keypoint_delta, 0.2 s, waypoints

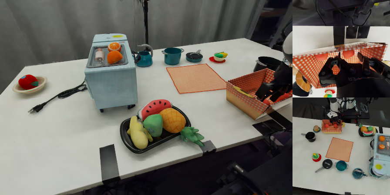R 460 383 433, -5 99 10, -97 -2 -26, 72. Camera 437, -2 63 78, 100 3 0

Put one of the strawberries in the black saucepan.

R500513501497499504506501506
